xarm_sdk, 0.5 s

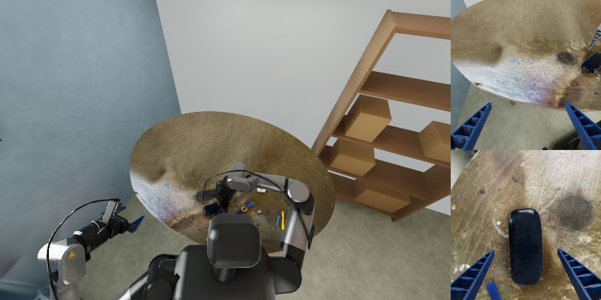R 342 35 60, -9 36 -93, 97 25 0, 92. L 242 405 213, 73 -33 -60, -40 -92 2, 101. Camera -84 -2 1039, 64 -1 -77, -2 -100 0
right.set_servo_cartesian([342.0, 35.0, 60.3, 179.8, -22.0, 104.3])
right.set_gripper_position(772)
left.set_servo_cartesian([242.5, 404.8, 212.7, 178.1, -53.3, -22.1])
left.set_gripper_position(850)

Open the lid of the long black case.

right.set_servo_cartesian([341.1, 37.7, 30.4, 179.8, -22.2, 104.3])
right.set_gripper_position(634)
